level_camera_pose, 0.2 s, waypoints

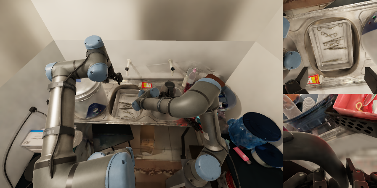R 261 876 666, 88 46 12, -11 44 -89, 34. L -191 534 555, 4 98 21, -98 0 20, 87. Camera 951, -1 76 65, 100 1 0
R565719416588546512489544411034 L452634389504598521402500520087

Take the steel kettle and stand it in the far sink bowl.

R565729421589546506484544411000 L453634389504598520402500520087
